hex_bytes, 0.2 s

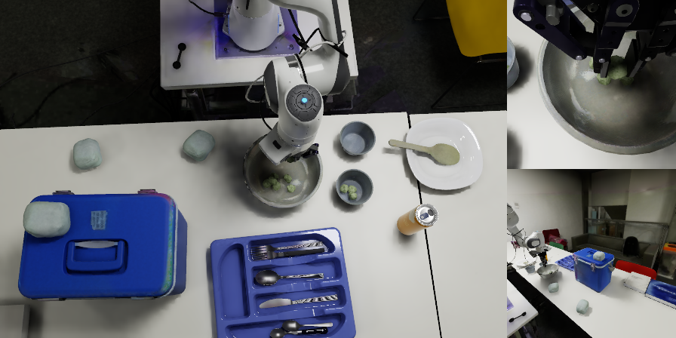R 89 1130 363, 0 100 0, -100 0 10, 24. Camera 1248, -1 96 28, 100 1 0

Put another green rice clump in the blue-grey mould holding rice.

83969A7E5800800800BB7
